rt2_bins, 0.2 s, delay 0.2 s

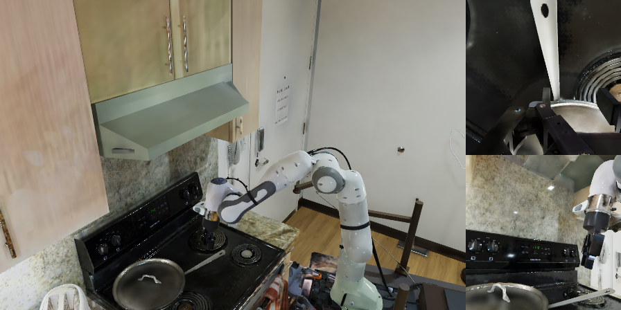R 628 111 250, 16 11 -98, -55 84 1, 54. Camera 81 1318 1340, 30 -85 -43, -94 -33 0

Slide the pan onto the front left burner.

0 130 130 117 129 127 133 97
